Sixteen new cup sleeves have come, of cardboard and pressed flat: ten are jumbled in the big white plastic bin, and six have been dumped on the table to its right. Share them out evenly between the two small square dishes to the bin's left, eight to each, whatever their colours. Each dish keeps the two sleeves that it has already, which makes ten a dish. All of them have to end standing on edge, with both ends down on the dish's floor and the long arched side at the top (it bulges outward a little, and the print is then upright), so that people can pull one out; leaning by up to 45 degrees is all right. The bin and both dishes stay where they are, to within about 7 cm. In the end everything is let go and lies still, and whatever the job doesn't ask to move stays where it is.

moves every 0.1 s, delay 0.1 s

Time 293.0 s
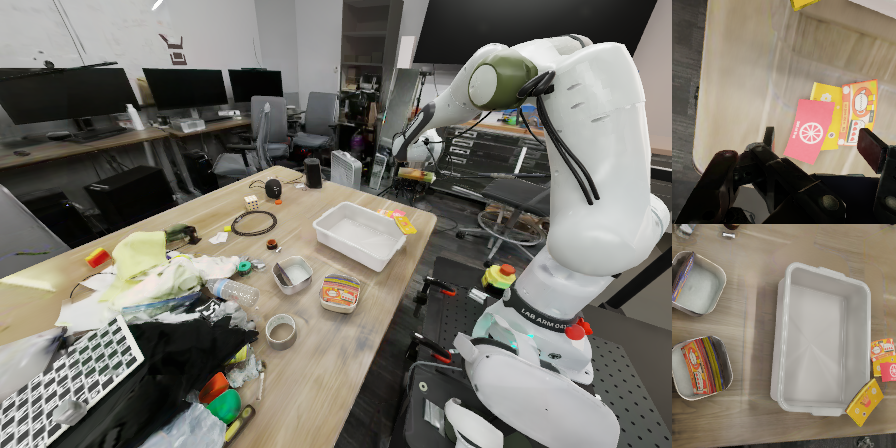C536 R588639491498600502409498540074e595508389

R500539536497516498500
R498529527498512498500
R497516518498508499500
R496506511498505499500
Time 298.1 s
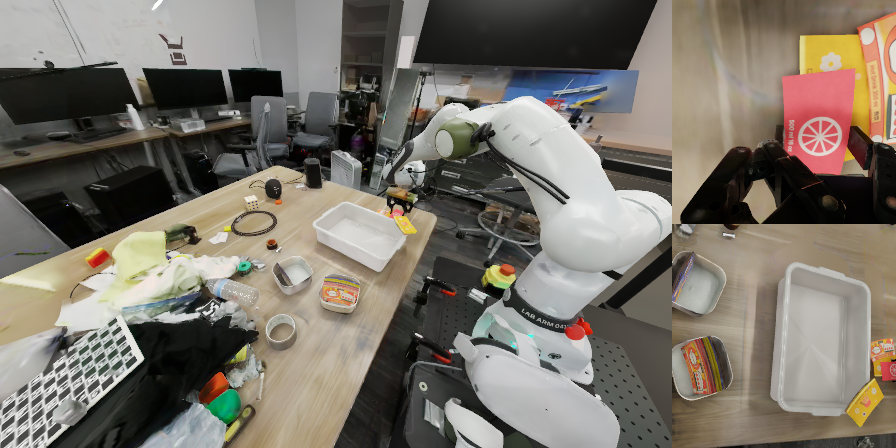C536 R586665501497600502414497552058e593531402

R501438484499489499490
R500418475498484498490
R498411460497480497490
R497410448497478497490
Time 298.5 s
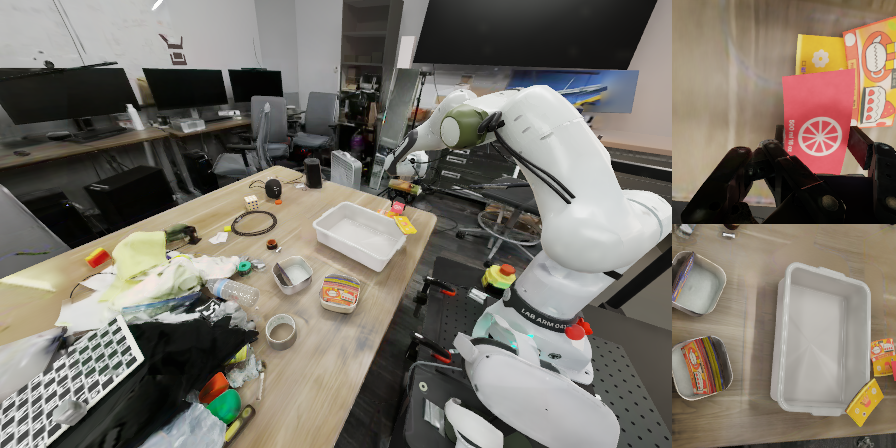C536 R585645500497600503407496537058e594518396

R495429428496476497490
R494448412496475497490
R493470396496475497490
R492484388498475498490
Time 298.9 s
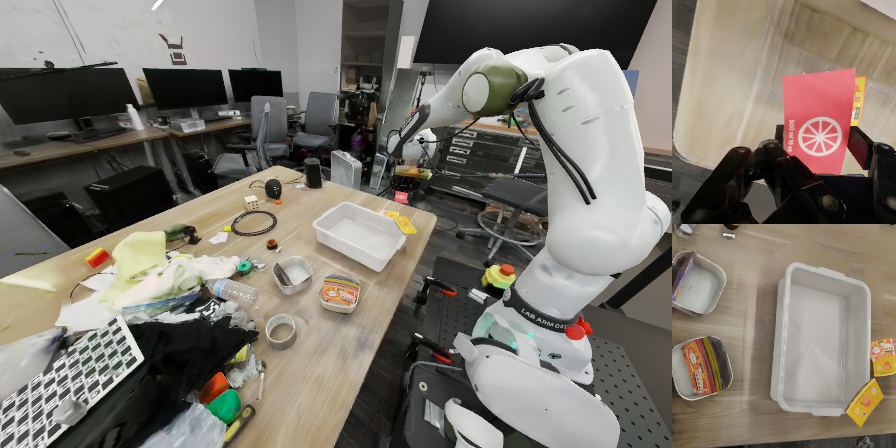C536 R581631484498600500401498517058e595502385

R491492388499476498490
R491495390500476499490
R493500408501480499490
R496504425501484500490
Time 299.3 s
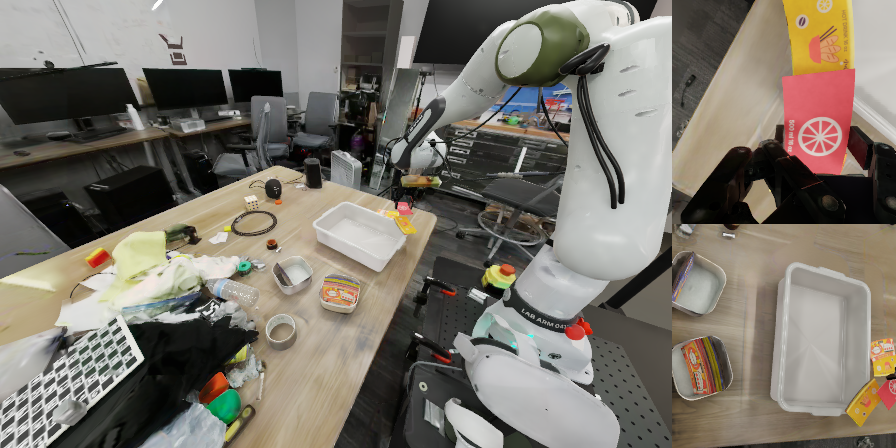C536 R577632455500600499400500493058e598490372

R500509450501489500490
R503512470501493500490
R504510485501496499490
R503507493
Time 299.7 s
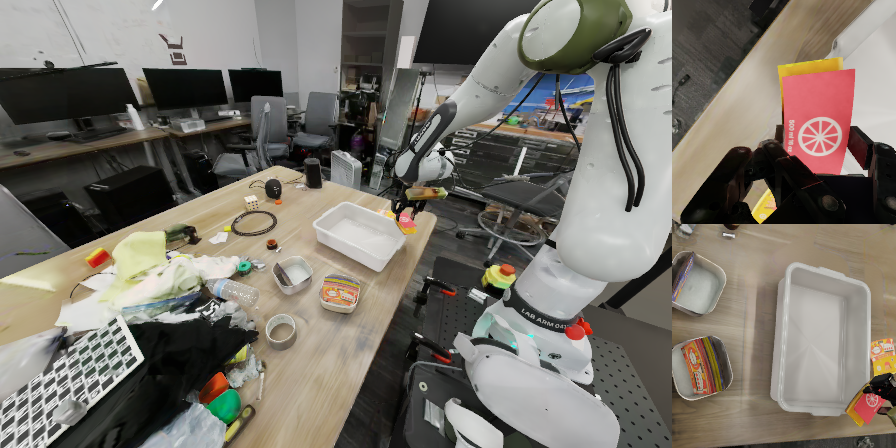C536 R577636443500600499401500485058e599487367

R502503497
R501502498
R501502498
R501502498
R501502498
R501501498
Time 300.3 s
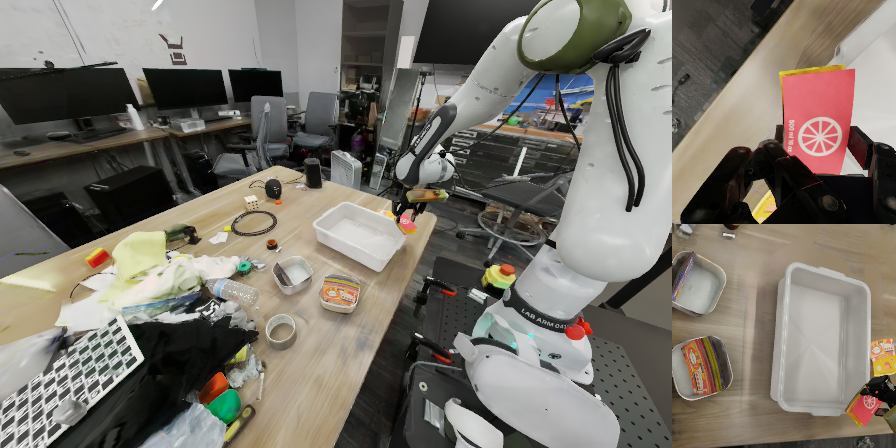C536 R577637443500600500401500484058e599487367

hold
hold
hold
hold
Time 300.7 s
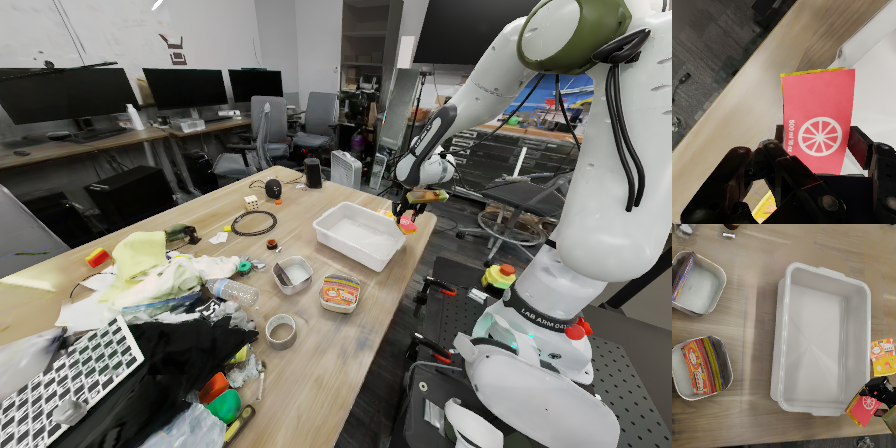C536 R577637443500600500401500483058e599487367

hold
R500499500500501500516
R500499500500501500516
R500495501500501500516
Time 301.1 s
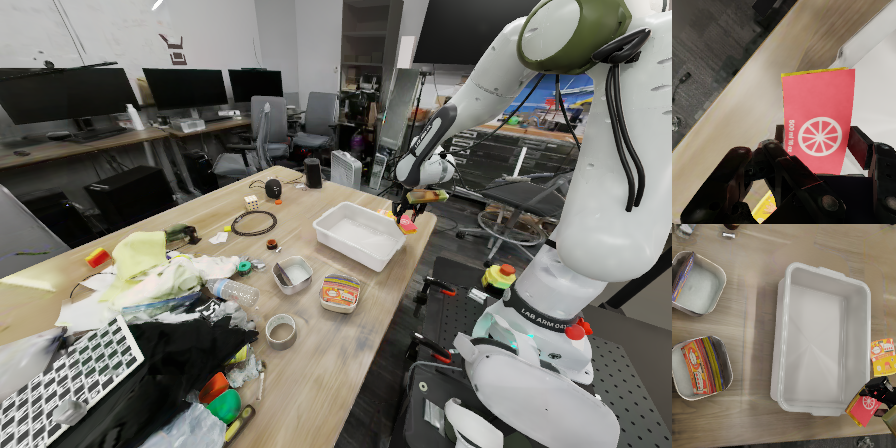C536 R577637443501600500401500483070e599487367

R500491502500501500507
R498486512500503500500
R496482522500505501500
R492482541499509500500
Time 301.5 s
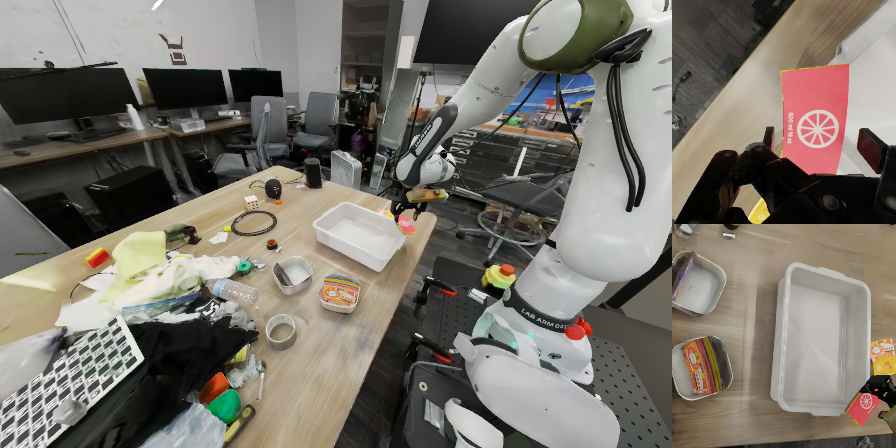C536 R576634446500600502401500486074e599487367

R490483557498512500500
R487491574498515500500
R485500586497517500500
R483512589497518500500
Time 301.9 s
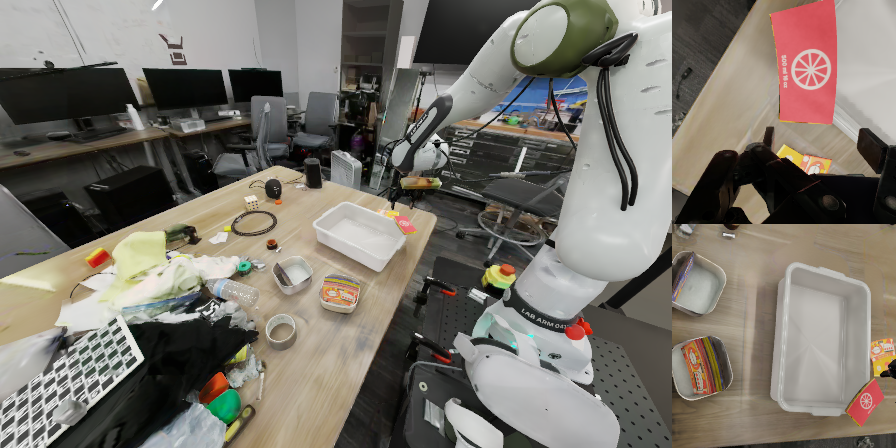C536 R573628465500600503400500500074e596493374

R481521590497519500500
R480533582497518500500
R480542575497517500500
R482547561497515500500
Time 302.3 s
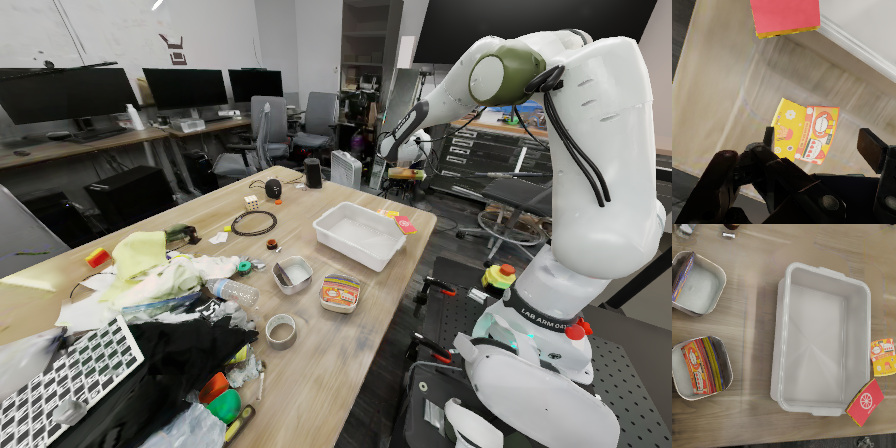C536 R570635487501600503402501517074e591507386

R483549551497513501500
R485541537497510502500
R487531527497508502500
R489517518497505503500
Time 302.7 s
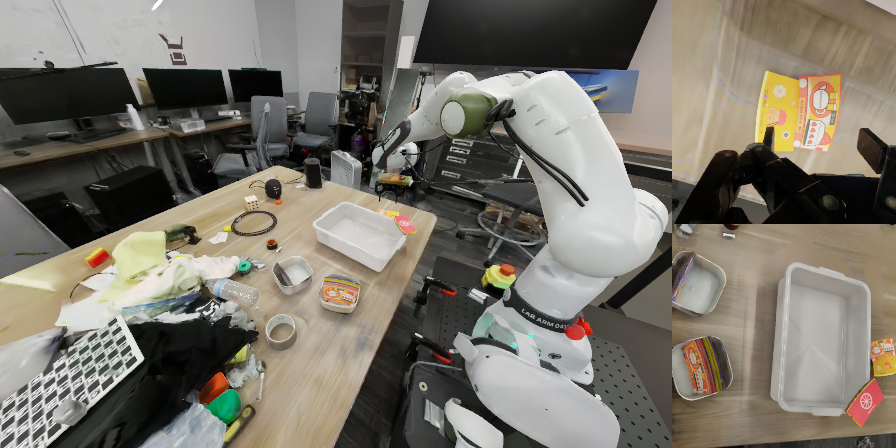C536 R569646496503600502403502526074e587519394

R490507511497503503500
R490501506497502503500
R491500503497502503500
R492500502497502503500
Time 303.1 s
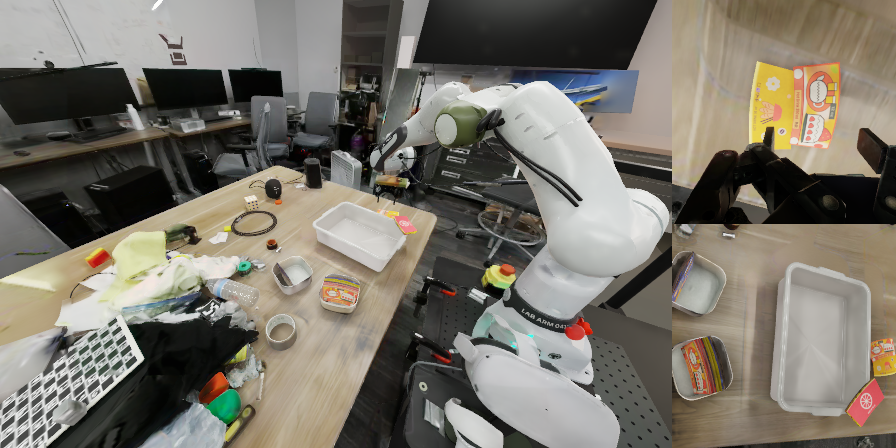C536 R568647499503600502404502527074e587524396

R493501501497501503500
R494502501498501502500
R496502501
R498502501
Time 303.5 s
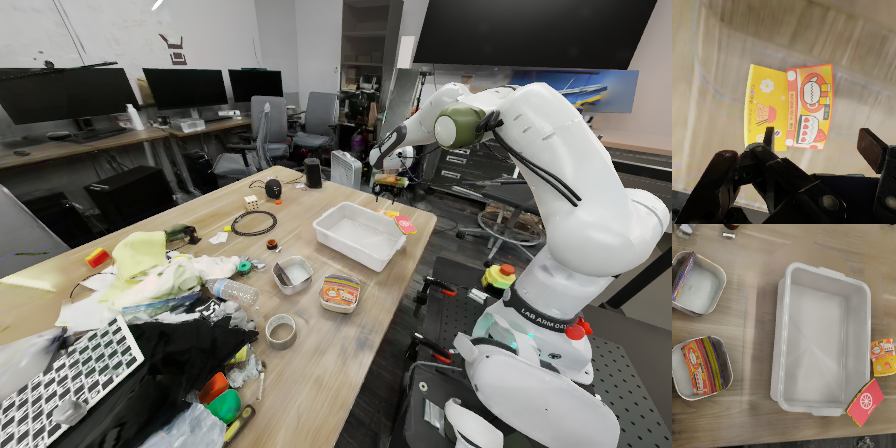C536 R566648499501600500404501529074e587525397

hold
hold
hold
hold
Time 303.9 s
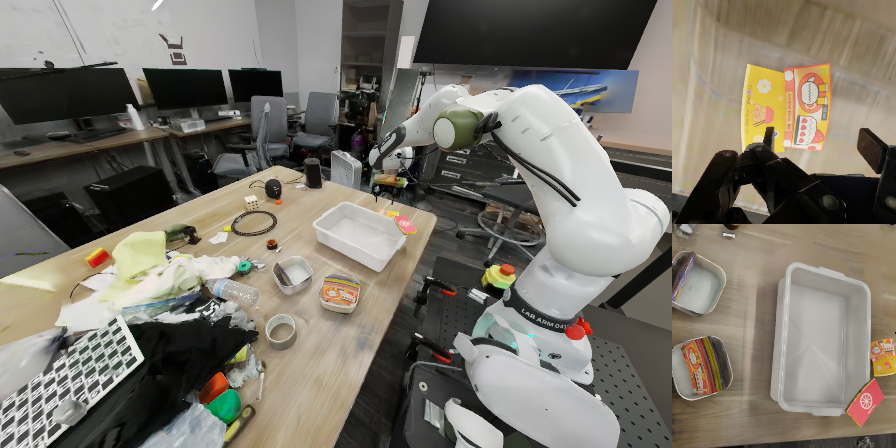C536 R566649499501600499404501529074e587527397

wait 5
R500503499
R500508499
R500520499500499499500
R500531499499500498500
R499541501500500497500
R498546504500500497500
R498541506
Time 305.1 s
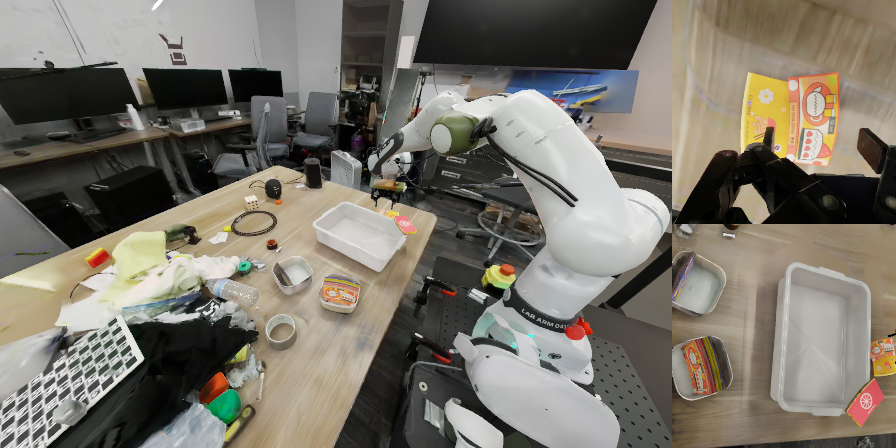C536 R566657497503600496404504528074e586531399

R498534509502501498500
R498522510503502499500
R498513510503502499500
R497507509503502500500
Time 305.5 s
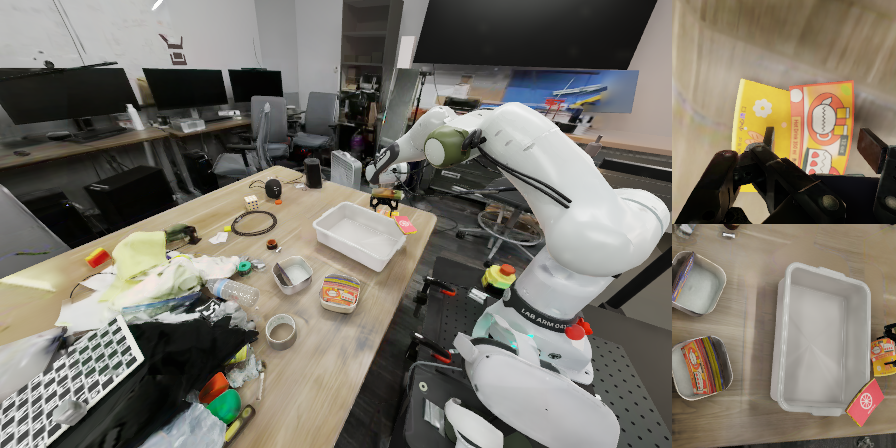C536 R566666497504600496404505527074e585538400

R497504508503502500500
R498503507503502500500
R498503507503502500500
R499503506503502500500
